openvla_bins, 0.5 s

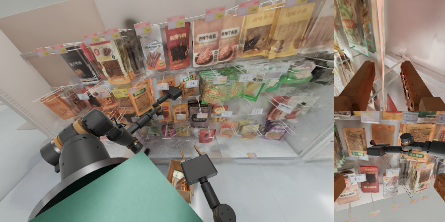R 117 208 608, -27 -61 74, -95 29 -10, 72. L 120 -207 948, 74 -57 36, -63 -41 66, 20. Base. Head 49 43. Camera 1356, -16 -77 -62

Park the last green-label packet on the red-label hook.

128 128 128 128 128 128 254 132 127 126 129 129 128 49 128 128 128 128 128
